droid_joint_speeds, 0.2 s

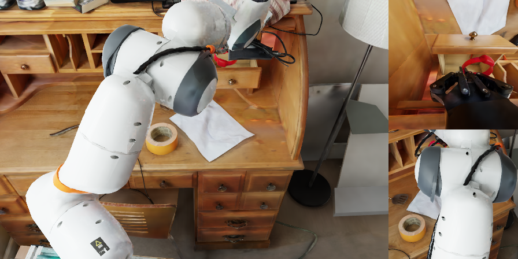R joints -39 35 18 -85 10 142 -41, 747 -310 258, 46 7 -89, -12 99 2, 5. Camera -277 -248 957, 68 6 -73, 9 -100 0

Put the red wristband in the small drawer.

[0.04, 0.18, -0.02, -0.04, -0.01, 0.26, -0.02, 1.00]
